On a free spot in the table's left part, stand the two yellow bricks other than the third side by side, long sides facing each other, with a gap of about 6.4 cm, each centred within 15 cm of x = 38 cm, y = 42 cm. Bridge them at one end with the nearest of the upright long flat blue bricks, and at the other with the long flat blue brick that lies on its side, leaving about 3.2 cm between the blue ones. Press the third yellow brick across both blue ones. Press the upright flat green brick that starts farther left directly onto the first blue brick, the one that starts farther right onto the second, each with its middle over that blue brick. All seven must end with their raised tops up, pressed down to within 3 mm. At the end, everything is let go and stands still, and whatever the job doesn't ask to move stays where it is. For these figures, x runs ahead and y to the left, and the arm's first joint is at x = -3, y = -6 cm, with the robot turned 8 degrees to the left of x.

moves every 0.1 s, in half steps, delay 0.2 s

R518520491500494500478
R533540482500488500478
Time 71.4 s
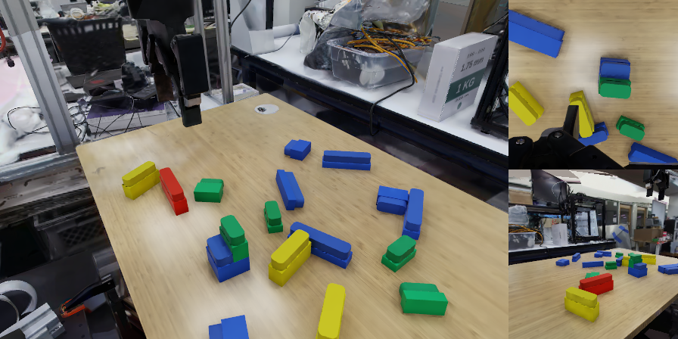C534 R475546353495600499447498585087e378462287

R551560474500482498482
R563570467500478498492
R566574465500476498500
R567572467500476498500
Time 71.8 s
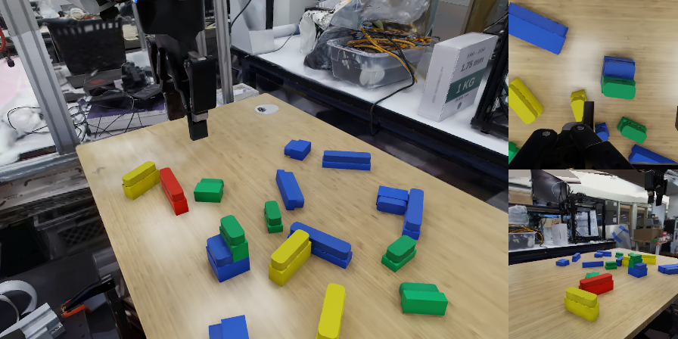C534 R478551351495600500443498582065e381461288

R567570467500476496500
R567570467500476496500
R566568465500476496500
R566568465500476496500
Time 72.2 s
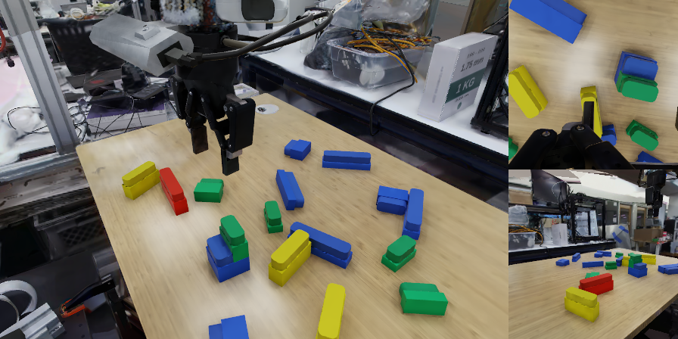C534 R487561346496600500434497575065e389459292

R566568465500476496500
R566570465500476496500
R566570465500476496500
R568570465500476496500
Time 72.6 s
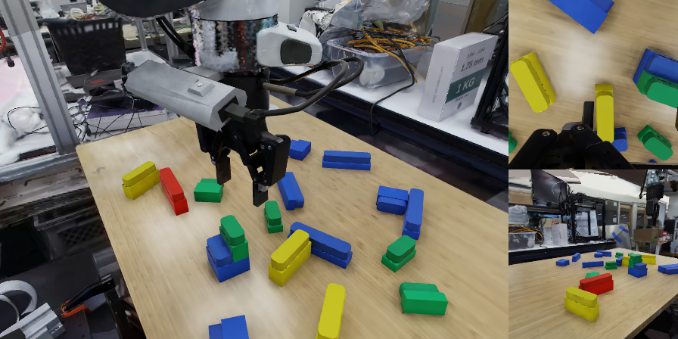C534 R495571342496600500426497567065e398458296

R570568465500476496500
R573568467500476496500
R575566469500476498500
R575566471500478498500
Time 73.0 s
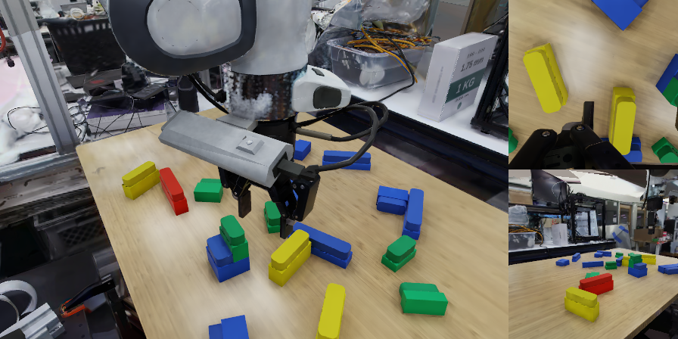C534 R503582337498600500419498559065e407458300

R575568473500478498500
R575568475502478498500
R559548483502484498500
R555546483502486498500
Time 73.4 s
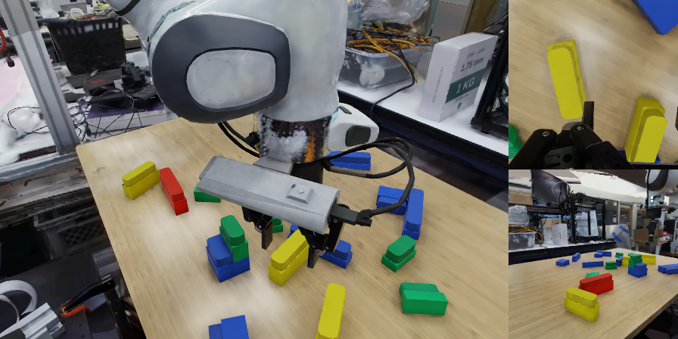C534 R511592332498600499413499549065e418459306

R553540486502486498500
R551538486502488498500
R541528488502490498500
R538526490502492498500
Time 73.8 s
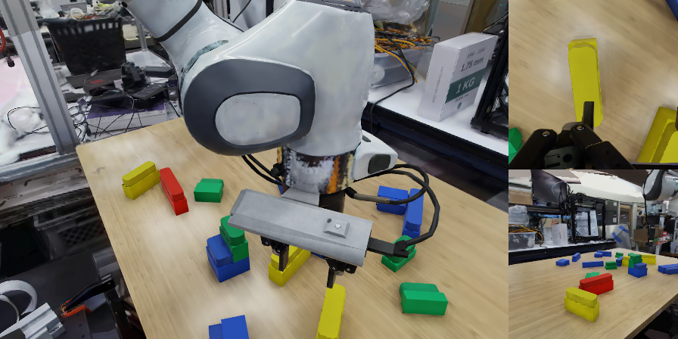C534 R517599330498600499410499543065e427461311

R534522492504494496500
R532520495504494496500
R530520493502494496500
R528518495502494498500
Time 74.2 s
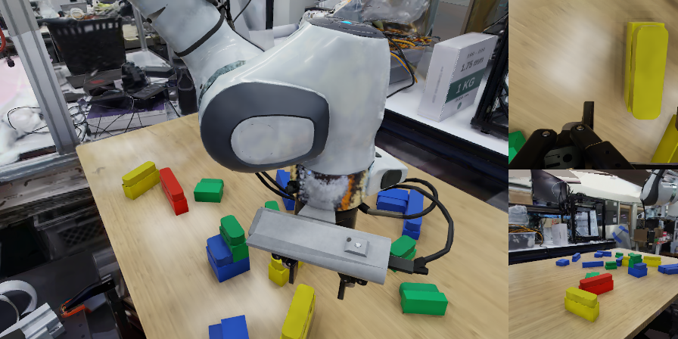C534 R520604328498600499408499539065e432463313

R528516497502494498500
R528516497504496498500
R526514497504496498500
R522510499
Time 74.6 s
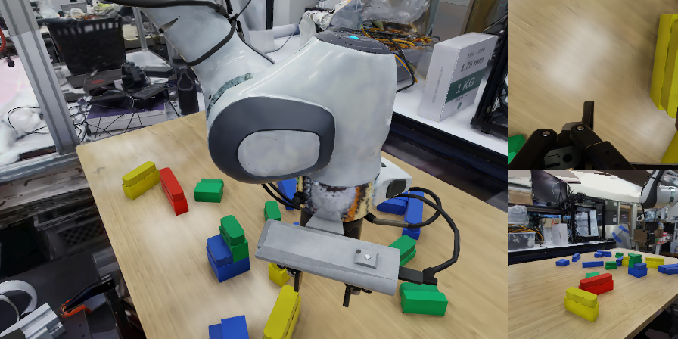C534 R522606327498600498407499537065e434465315

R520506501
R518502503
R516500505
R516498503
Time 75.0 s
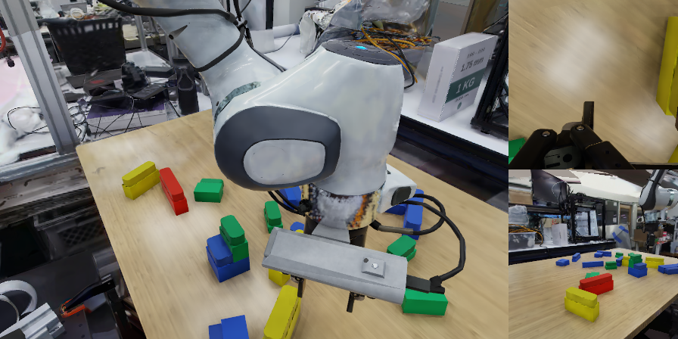C534 R523608326498600499407499536065e436466316

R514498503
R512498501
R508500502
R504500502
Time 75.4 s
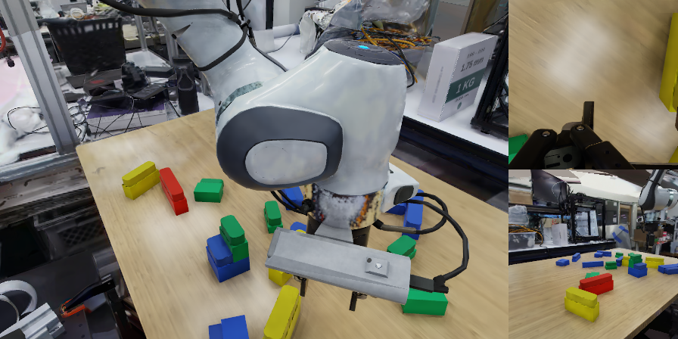C534 R524608327499600500407499536065e437466316

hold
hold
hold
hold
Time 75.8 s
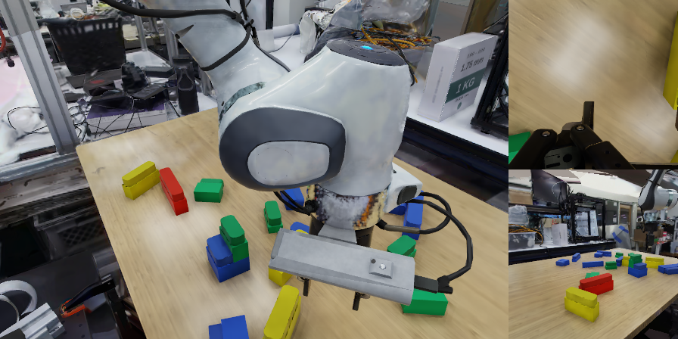C534 R525608327499600500407499535065e437466316

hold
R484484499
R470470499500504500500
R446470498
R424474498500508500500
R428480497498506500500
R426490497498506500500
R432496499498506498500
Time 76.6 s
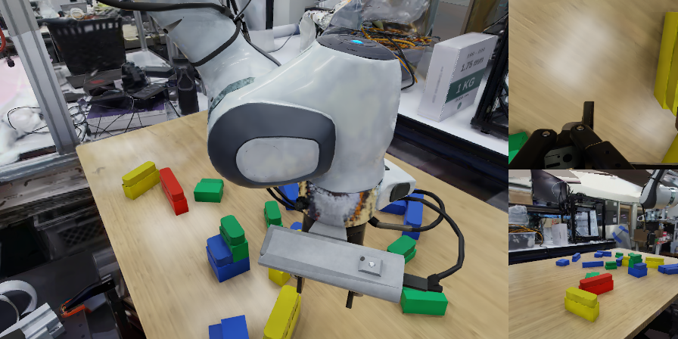C534 R521606327499600501407499537065e434465314

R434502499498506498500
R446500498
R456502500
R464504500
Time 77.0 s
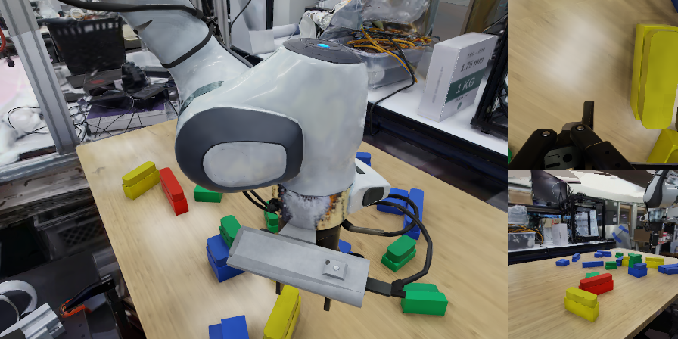C534 R514607327499600501408499539065e430463312

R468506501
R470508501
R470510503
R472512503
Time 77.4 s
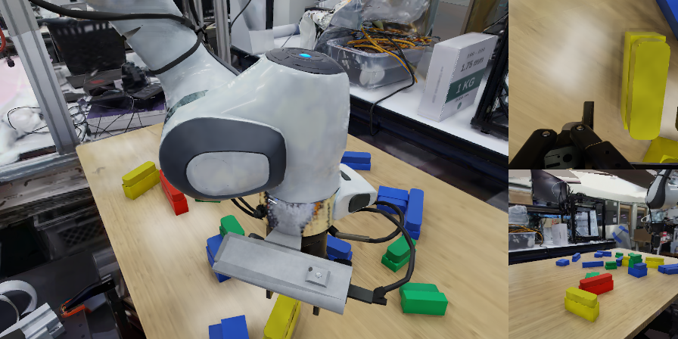C534 R511609326499600501408499540065e429462312

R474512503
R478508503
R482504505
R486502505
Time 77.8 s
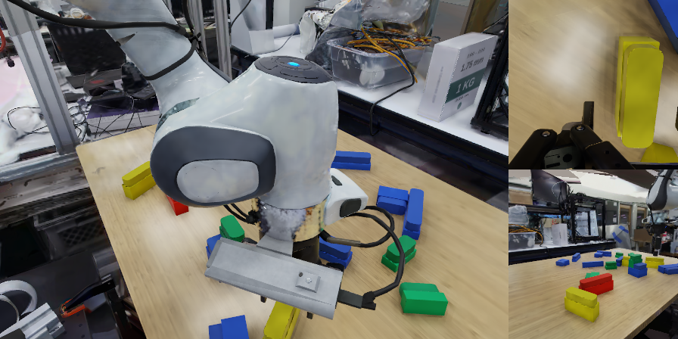C534 R509611326499600501408499539065e429462312

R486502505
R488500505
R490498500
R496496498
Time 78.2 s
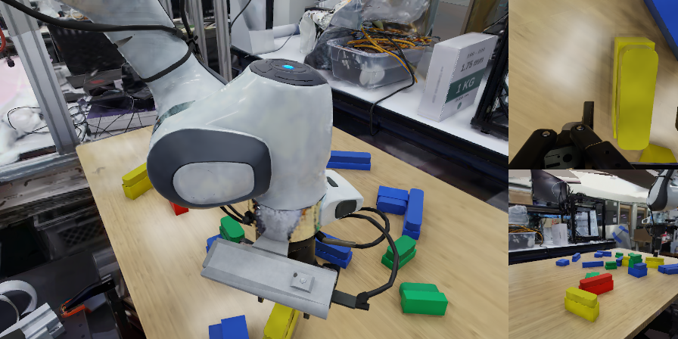C534 R508611327500600501408499540065e429462312

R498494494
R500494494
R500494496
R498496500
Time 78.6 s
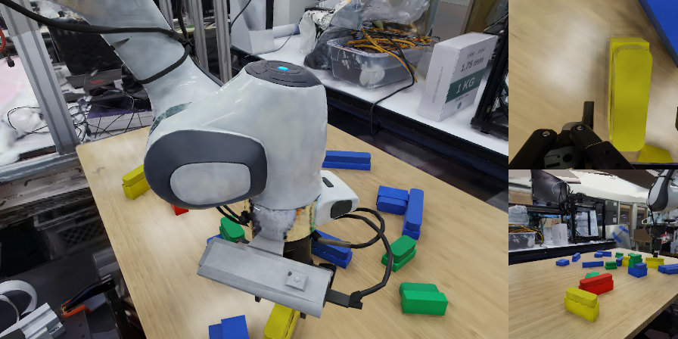C534 R507612327500600500409500541065e429462312

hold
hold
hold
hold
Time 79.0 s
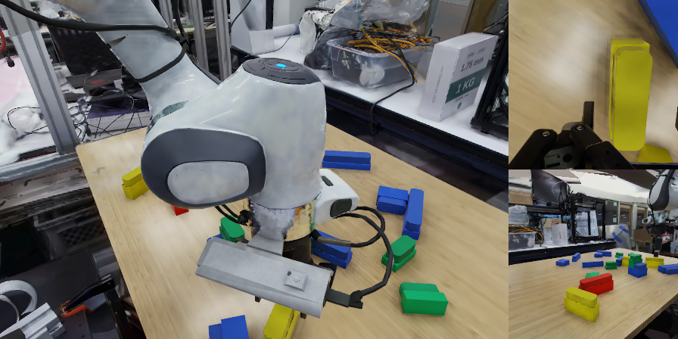C534 R507611327500600500409500540065e428462312

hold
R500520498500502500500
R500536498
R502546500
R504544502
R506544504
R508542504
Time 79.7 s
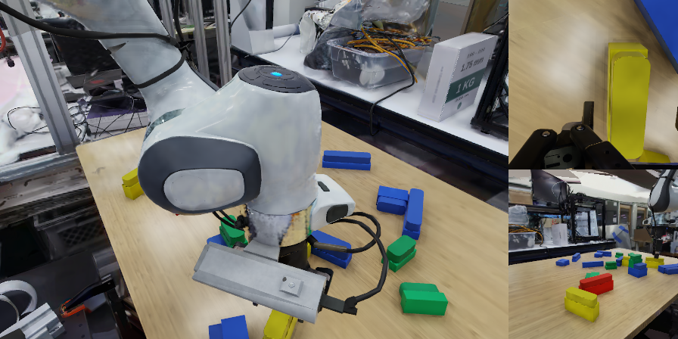C534 R506613326500600500409500541065e429462313

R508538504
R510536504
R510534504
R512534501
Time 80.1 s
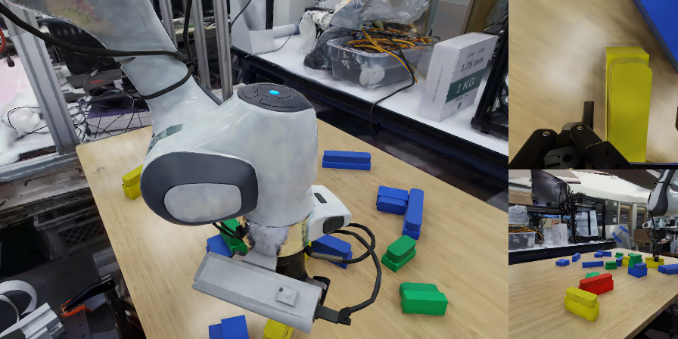C534 R506618326500600499409500542065e433464315

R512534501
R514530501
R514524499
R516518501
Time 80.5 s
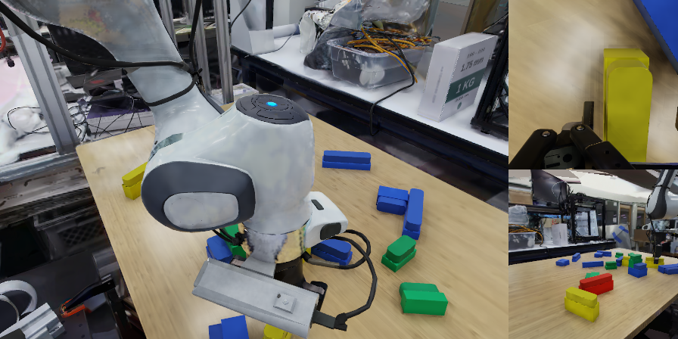C534 R505620327500600499409500542065e435465316

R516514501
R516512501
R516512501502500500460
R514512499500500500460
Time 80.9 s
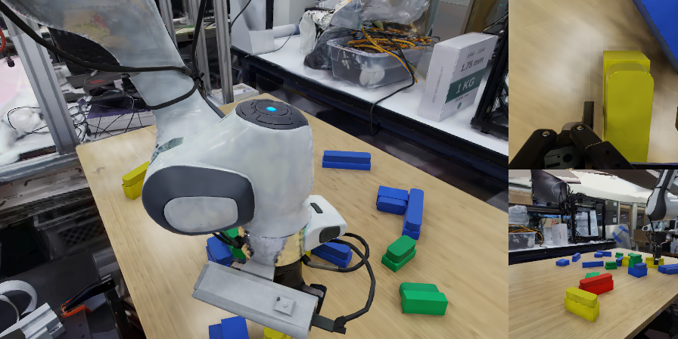C534 R505621326500600499409500542065e436466317

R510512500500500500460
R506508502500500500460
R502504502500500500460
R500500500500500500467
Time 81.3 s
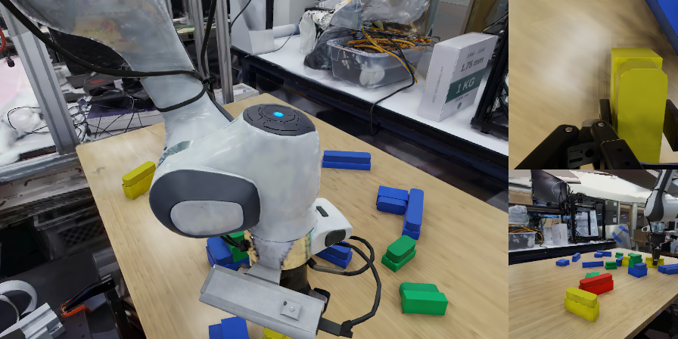C534 R507623326500600500409500542037e438467318

R498500500500500500468
R496500500500500502468
hold
hold
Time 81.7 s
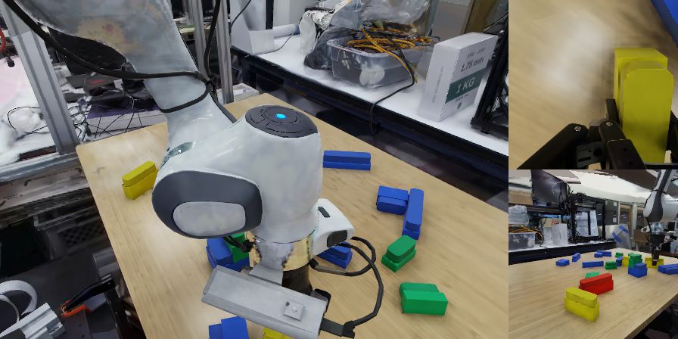C534 R507623327500600500409500542032e438467318

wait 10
R498470500
R496440502
R496412506
R499390512
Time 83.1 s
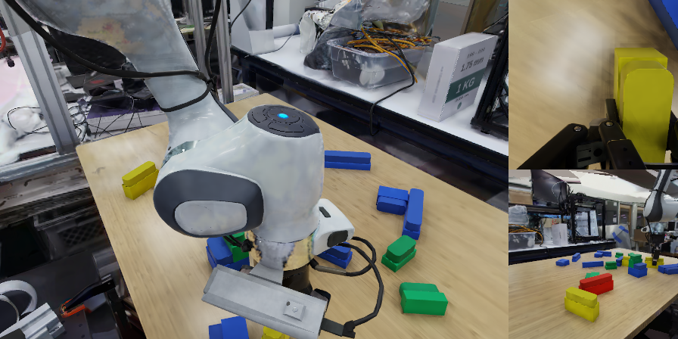C534 R507623327499600500409499541032e437467317

R493380522500498494490
R487380531500498494490
R480388541500496494490
R476398549502496496490
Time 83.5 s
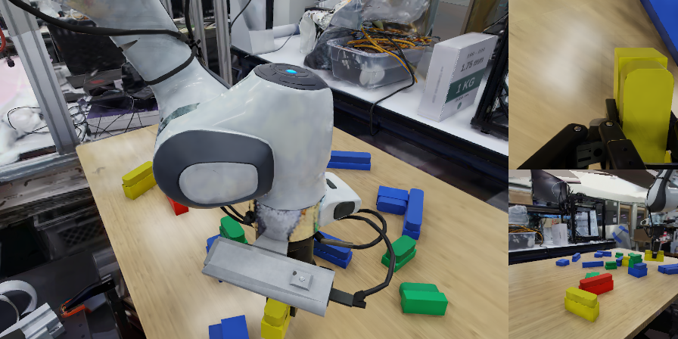C534 R507611328498600500408498540032e429462313

R471412559500494496490
R469424567500492496490
R470438577498490496490
R472448583498490496490
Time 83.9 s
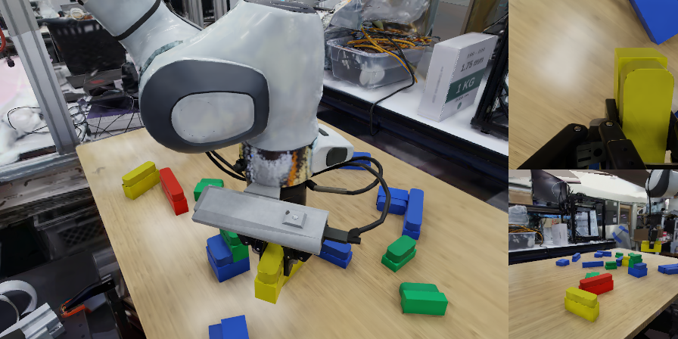C534 R505598336498600501407498536032e419459307

R474460585498490494490
R476470587498490494490
R476480587498490494490
R476486589498490496490
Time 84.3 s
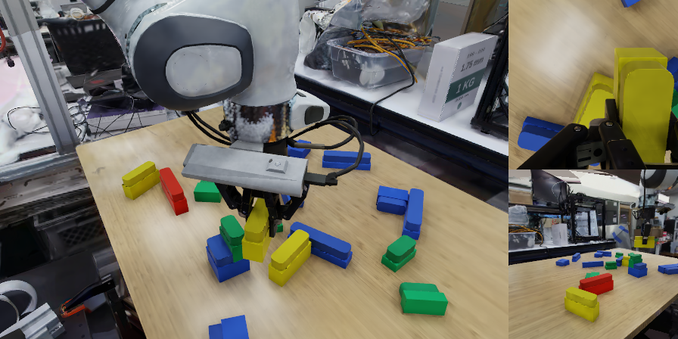C534 R500592349498600501405498530032e414458307

R476492589498490496490
R478496591498490496490
R480502593498490498490
R482504597498492498490
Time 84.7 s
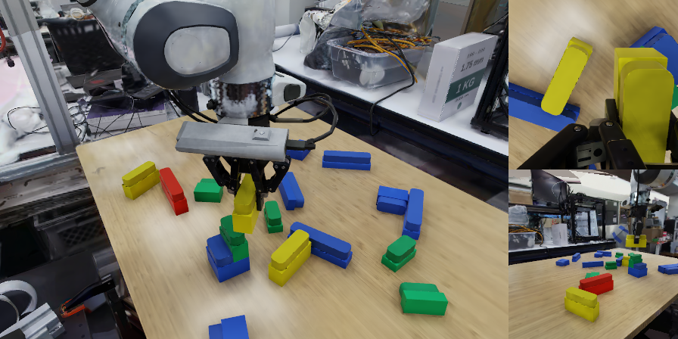C534 R495590362499600501403499523032e413458309

R483506599500492498490
R483506599500492498490
R481506601500492498490
R481504601500492498490
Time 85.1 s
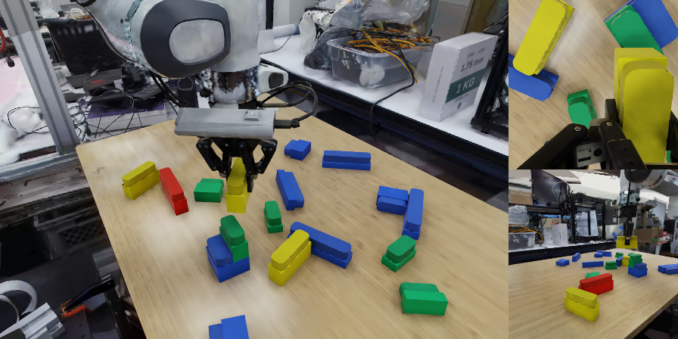C534 R491591376499600500401499516032e415459313

R481504603500492498490
R481504603500492500490
R481504601500492500490
R483506601500492500490
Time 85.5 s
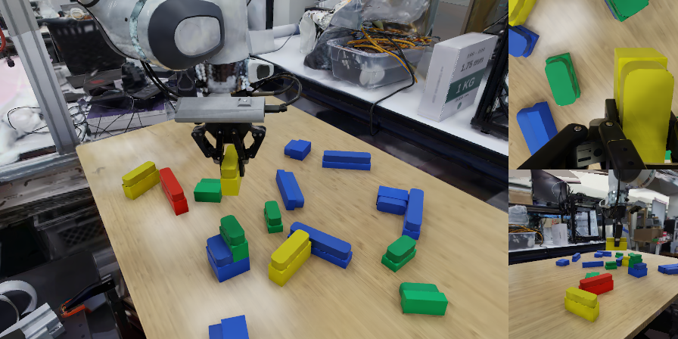C534 R487592389500600500400500509032e418461319

R483506603500492498490
R481506603500492498490
R481506603500492498490
R481506601500492498490
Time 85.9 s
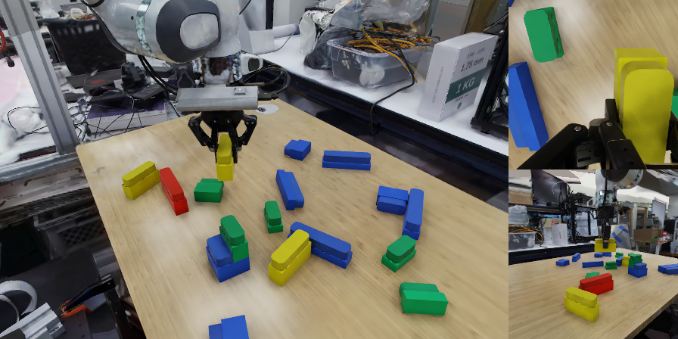C534 R483594403499600500400499502032e421463326

R483504601500490496490
R485504601498490496490
R485506601498490496490
R487506601498490494490
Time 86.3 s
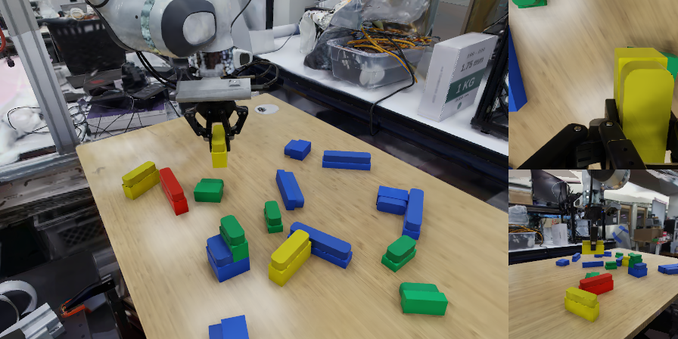C534 R478595417498600501400498496032e424466332

R489508601498490494490
R489508601498490494490
R489510603498490494490
R489512603498490492490
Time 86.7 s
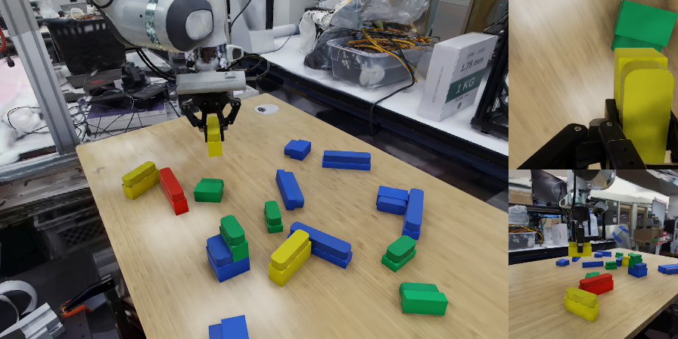C534 R473596431497600501401497489032e426470340

R491518603498490492490
R489522603498490492490
R491530601498492492490
R491538599498492492490
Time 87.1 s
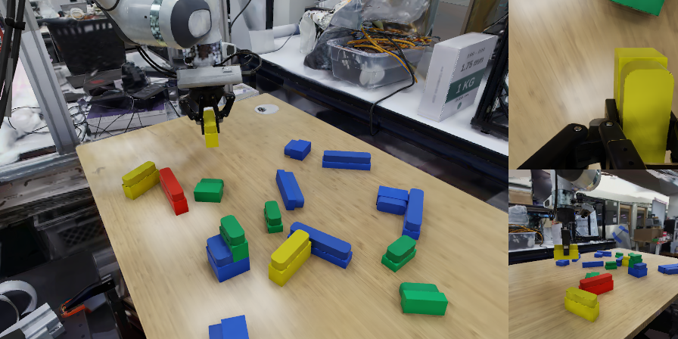C534 R469598445497600501402497482032e428476347

R492548594498492492490
R494556590498492492490
R498566578498494492490
R501568566498496492490
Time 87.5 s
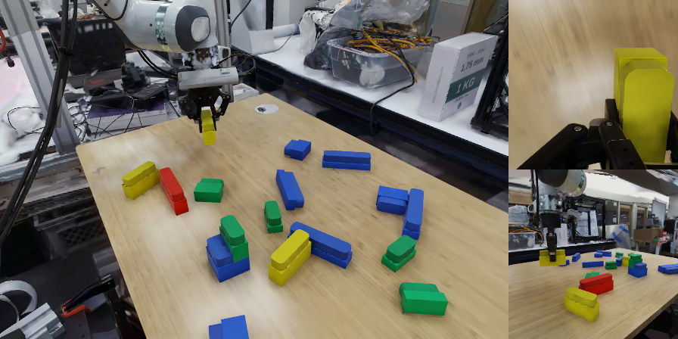C534 R465603457496600501403497476032e430484356

R506556552500498492490
R510550540500500492490
R511540532500500490490
R511534526502500490490
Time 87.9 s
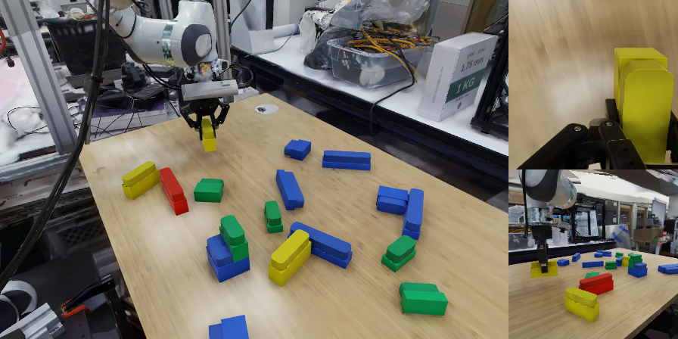C534 R463614464496600500404496473032e432493363

R509528524502500490490
R509524524502500490490
R509520524504500490490
R511518522504500490490
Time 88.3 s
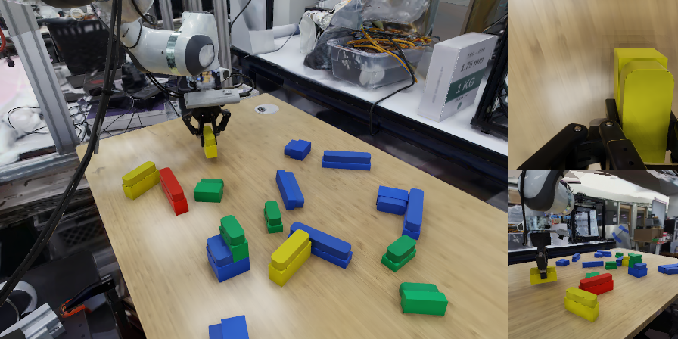C534 R463619466495600498404495473032e433498366

R511518522503502488490
R511518522503502488490
R511514522505502488490
R511510522505500488490
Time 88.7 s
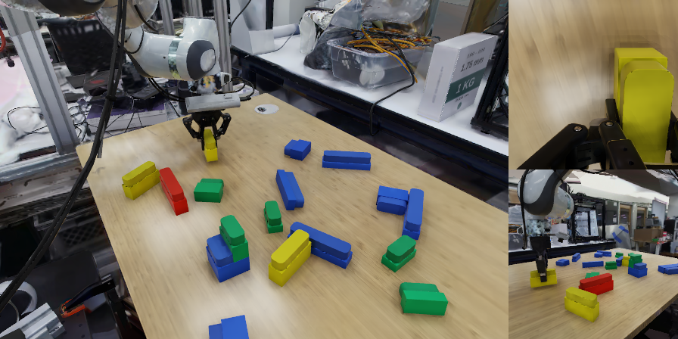C534 R463622466495600498404494473032e434500367

R511504520505500488490
R511504518503500488490
R511504518504502490490
R511504518504502490490
